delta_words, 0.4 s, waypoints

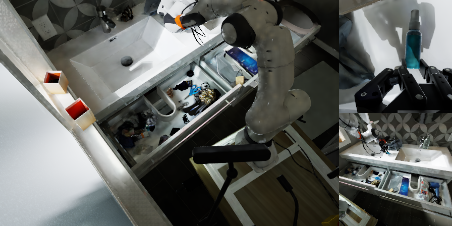R 68 954 1038, 21 94 27, 42 16 -89, 28. Camera 972, 0 89 46, 100 -1 0

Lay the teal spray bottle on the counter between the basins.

R right 0 tipaway 0 open 29
